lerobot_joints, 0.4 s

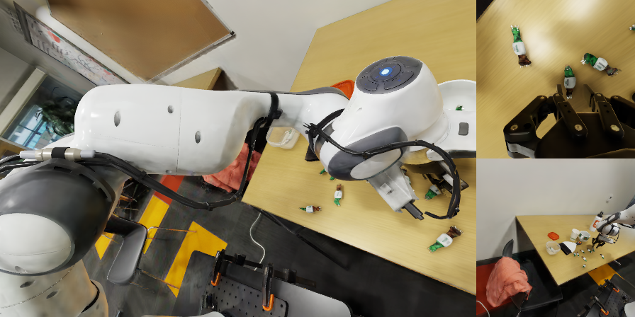R joints -31 49 -15 -99 19 147 -3, 463 -457 46, -1 -1 -100, 81 59 -1, 39. Camera 214 -519 636, 38 71 -59, 25 -69 -67
{"j1.pos": -30.5, "j2.pos": 49.1, "j3.pos": -14.6, "j4.pos": -99.0, "j5.pos": 18.6, "j6.pos": 147.0, "j7.pos": -3.4, "grip.pos": 45}

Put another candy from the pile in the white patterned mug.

{"j1.pos": -31.1, "j2.pos": 49.6, "j3.pos": -13.9, "j4.pos": -99.0, "j5.pos": 18.7, "j6.pos": 147.5, "j7.pos": -6.6, "grip.pos": 44}
